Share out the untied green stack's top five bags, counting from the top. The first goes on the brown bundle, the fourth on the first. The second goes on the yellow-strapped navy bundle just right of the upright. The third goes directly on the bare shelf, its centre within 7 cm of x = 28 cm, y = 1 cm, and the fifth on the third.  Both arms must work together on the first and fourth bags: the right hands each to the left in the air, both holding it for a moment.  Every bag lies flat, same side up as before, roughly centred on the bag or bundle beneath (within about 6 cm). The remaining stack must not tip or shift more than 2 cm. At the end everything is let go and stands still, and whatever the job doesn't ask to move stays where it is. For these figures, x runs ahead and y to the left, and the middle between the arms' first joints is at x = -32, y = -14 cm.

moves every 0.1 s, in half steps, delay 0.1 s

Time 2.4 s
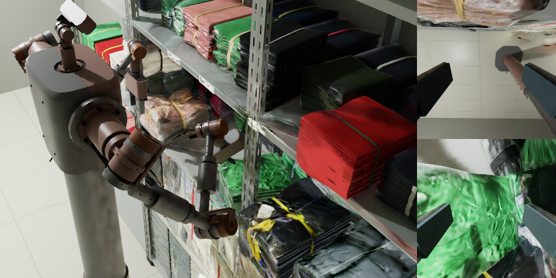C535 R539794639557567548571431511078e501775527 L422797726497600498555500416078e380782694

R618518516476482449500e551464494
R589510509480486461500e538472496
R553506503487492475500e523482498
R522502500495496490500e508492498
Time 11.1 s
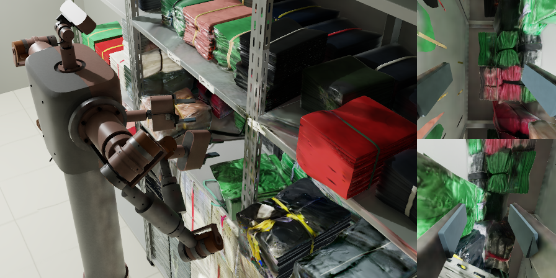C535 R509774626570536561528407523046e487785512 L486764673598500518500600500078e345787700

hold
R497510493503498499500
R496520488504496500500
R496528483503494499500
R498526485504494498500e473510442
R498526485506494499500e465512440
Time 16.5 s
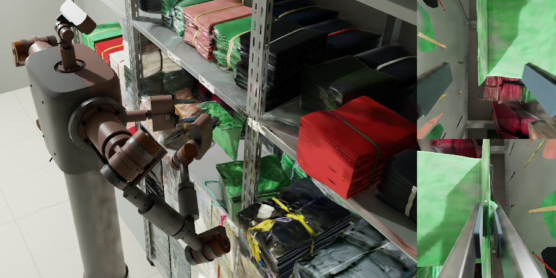C535 R506758658543501590501400501010e493782510 L486764673598500518500600500078e345787700

R495484518
hold
hold
hold
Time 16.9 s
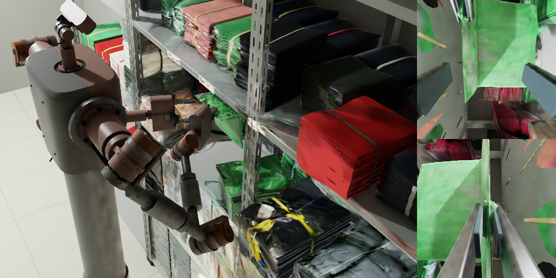C535 R505756661542500591500400500010e495780516 L486764673598500518500600500078e345787700

hold
hold
hold
hold
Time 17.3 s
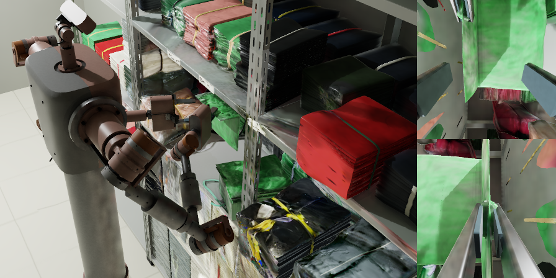C535 R505756661542500591500400500010e495780516 L486764673598500518500600500078e345787700

hold
hold
hold
hold
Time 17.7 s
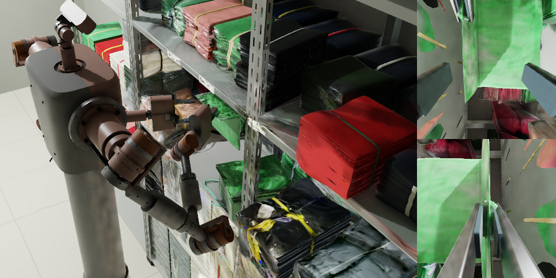C535 R505756661542500591500400500010e495780516 L486764673598500518500600500078e346787700

L525482506500500500491
L550466511502500501491
L561456513501500498488e556508467
L562454511499500497490e551510457
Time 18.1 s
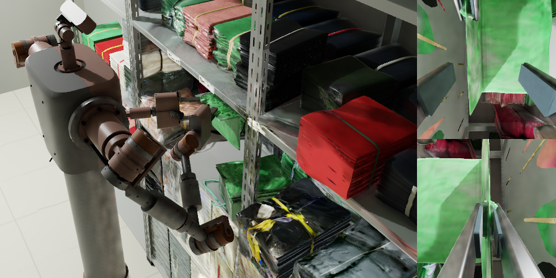C535 R505756661542500591500400500010e495780516 L494759675598500518500600502065e352787700

L535474508497498498460
L511490502498498499460
L500500500500500500460
L500500500500500500473
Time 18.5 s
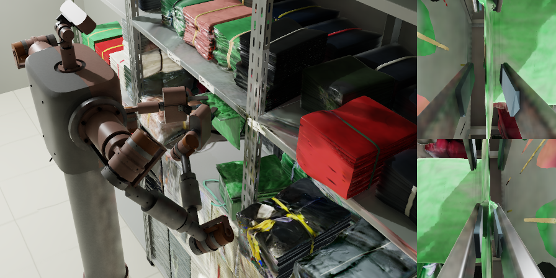C535 R505756661542500591500400500010e495780516 L498756676598499519501600500010e357788695

L500500500500500500491
L500500500500500500492
L500500500500500500492
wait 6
R500500500500500500540
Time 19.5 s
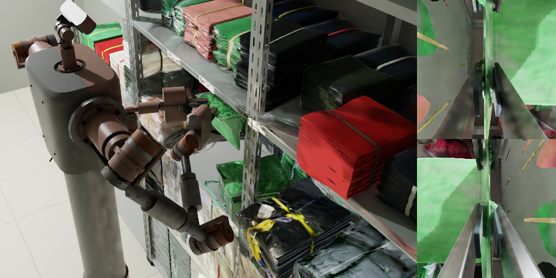C535 R505756661542500591500400500017e495780516 L498756676598499519501600500010e357788695

R502500501500500500540
R502500501500500500536
R500500500500500500513
hold
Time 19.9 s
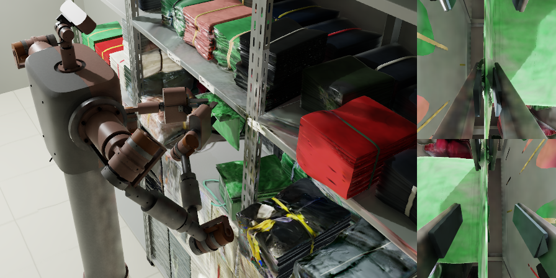C535 R505756661542500591500400500060e495780516 L498756676598500519500600500010e357788695

hold
hold
hold
R489484476
R480468454
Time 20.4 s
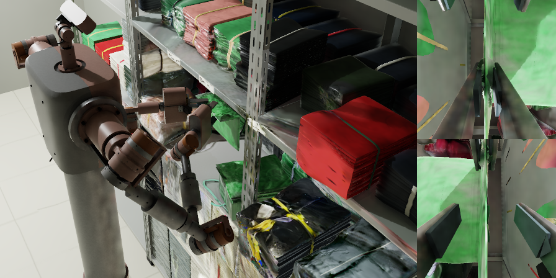C535 R504754659542500591500400500060e495780515 L498756676598500519500600500010e357788695

R471454437500500500485
R468450427500500500485
R480468457502500501495e490506475
R494490487e488506490
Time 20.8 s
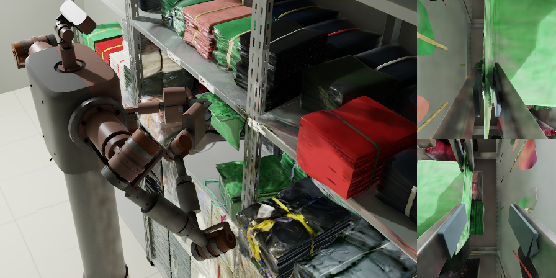C535 R499746647542499591499400499047e496780510 L498756676598500519500600500010e357788695

hold
hold
hold
hold
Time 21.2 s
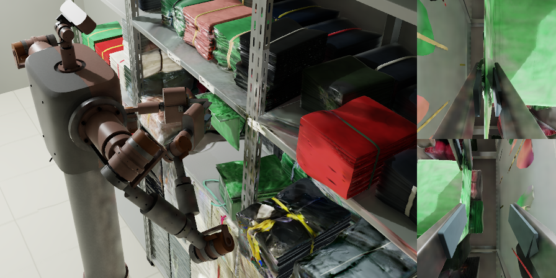C535 R499746647542499591500400499047e495781509 L498756676598500519500600500010e357788695

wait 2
L501500510e497498505
L502502537499498497492e488498511
L504506576499494494492e477496518
L501512614500492493492e467494526
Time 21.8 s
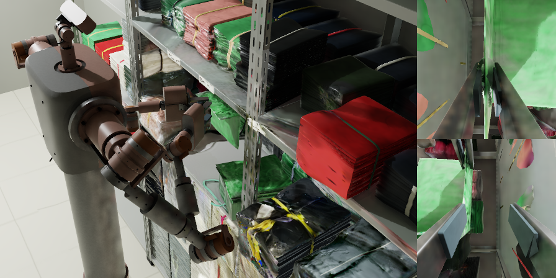C535 R499746647542499591500400499047e495781509 L499757686598497521504600499010e353787698

L494514643503490492492e455490533
L485516666504490493492e449486539
L473516680504492493492e445482541
L460516690504492498492e441480541
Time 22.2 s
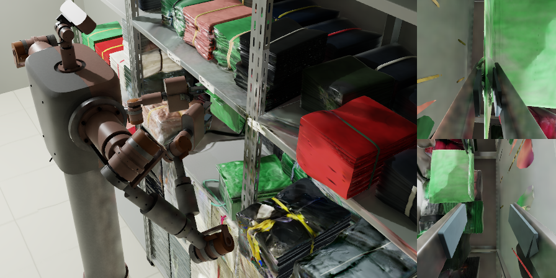C535 R499746647542499591500400499047e495781509 L496759714596491525509600499010e345785704

L445514695506492502492e442476539
L434508690504494505492e443474537
L424506679506494509492e445472534
L420500663500494507492e452472531
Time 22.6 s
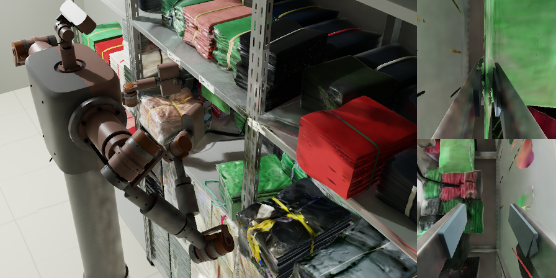C535 R499746647542499591500400499047e495781509 L484761752596493528507600500010e334780711

L420498644501494510492e458474525
L428494618495494508492e465476525
L443494589504494509492e474480519
L464496553502496504492e484488511
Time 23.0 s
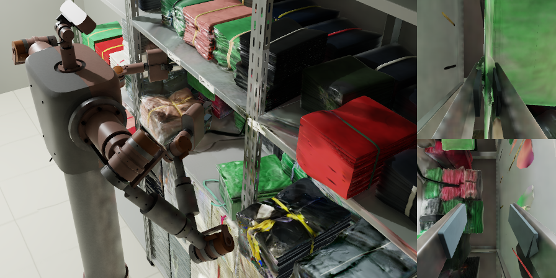C535 R500746647542499591500400499047e495781509 L470760776595499532501600500010e327777716

L486498522e493496503
L497500505
hold
hold
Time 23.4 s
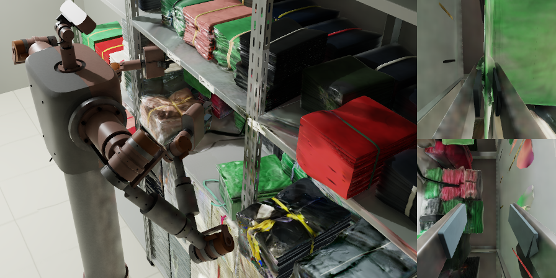C535 R500746647542499591500400499047e495781509 L468761778595500532500600500010e325775717

hold
L488510490499500502492e481496497
L453536463497500505492e441494477
L417562433495500508492e401490451
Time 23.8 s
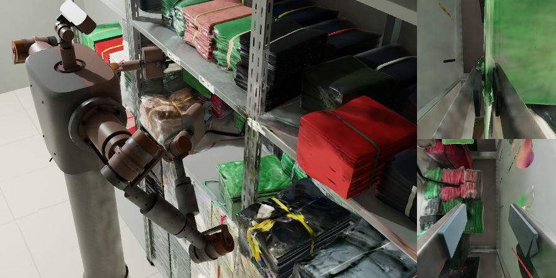C535 R500746647542499591500400499047e495781509 L464763775595501532499600500010e319774714

L396572417491500511492e382480437
L401562421486500510492e388472441
L431544444490500508492e423474461
L471518475e466488483
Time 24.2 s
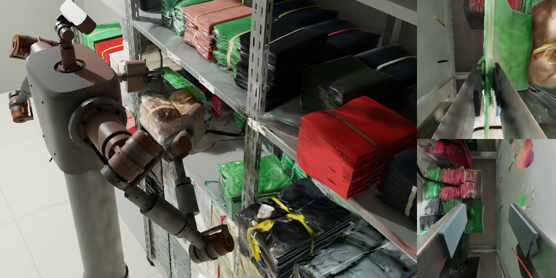C535 R500746647542499591500400499047e495781509 L446775760594509532492600495010e302771705

L492504495
hold
hold
hold
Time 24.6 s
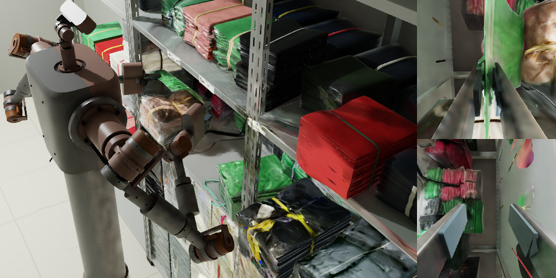C535 R500746647542499591500400499047e495781509 L445775760594509532492600494010e299770703

hold
R517516504496502502500e506498502
R560562510485512509500e511494509
R615616514474526519500e518490521
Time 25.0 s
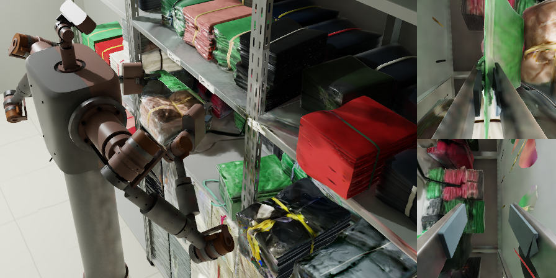C535 R504752648545505589503400504047e496780510 L445775760594509532492600494010e299770703

R653654505464536527500e524486529
R669672484459544531500e526482533
R665668460461546532500e528480534
R643648446466544528500e526480531
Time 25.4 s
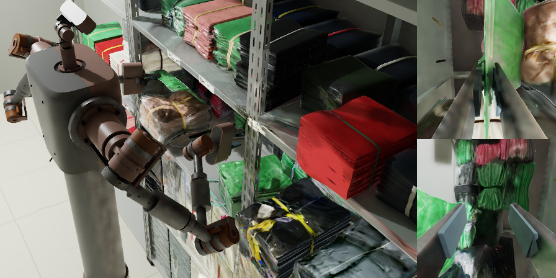C535 R541790643565542563532409528046e501777516 L445775760594509532492600494010e299770703

R609616444473536523500e520484525
R564566463484522514500e511490516
R527526484494510506500e505496508
R506504499
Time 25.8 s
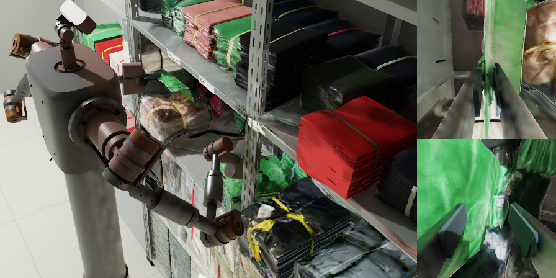C535 R552802637569554549544416531046e503775518 L445775760594509532492600494010e299770703

hold
hold
hold
R502508501 L496510495499500502492
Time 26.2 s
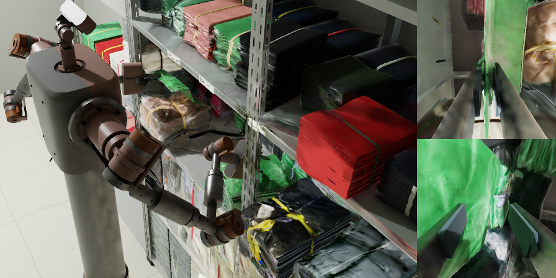C535 R552802637569554549544416531046e503775519 L445775760594510532492600494010e298770703

R502518501498498499500 L489518491497500505492
R501526498 L486522489497500505492
R501528498 L487520487497502505492
R498520499 L493514493
